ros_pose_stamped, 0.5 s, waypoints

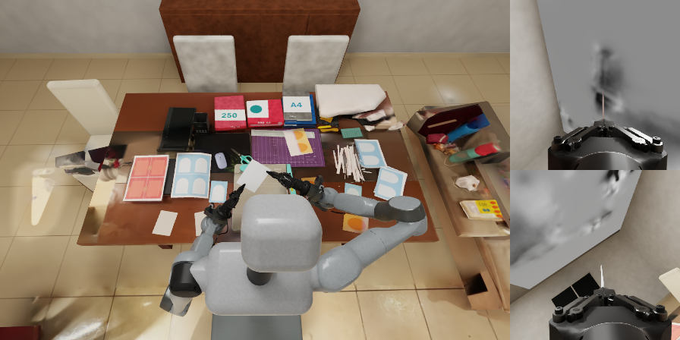R 439 -47 400, 26 91 32, 82 -3 -57, 2. L 403 58 344, 46 -57 68, -82 3 57, 2. Camera -114 13 1398, 49 0 -87, 0 -100 0
right_pose: {position: {x: 0.4386, y: -0.0469, z: 0.4003}, orientation: {x: -0.553, y: -0.184, z: -0.460, w: 0.670}}
right_gripper: {position: 0.0016}
left_pose: {position: {x: 0.4031, y: 0.0585, z: 0.3438}, orientation: {x: 0.397, y: 0.003, z: 0.573, w: 0.717}}
left_gripper: {position: 0.0016}

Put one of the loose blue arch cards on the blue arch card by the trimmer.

right_pose: {position: {x: 0.4380, y: -0.0467, z: 0.3997}, orientation: {x: -0.552, y: -0.186, z: -0.457, w: 0.672}}
right_gripper: {position: 0.0304}
left_pose: {position: {x: 0.4031, y: 0.0576, z: 0.3440}, orientation: {x: 0.397, y: 0.001, z: 0.573, w: 0.717}}
left_gripper: {position: 0.0000}
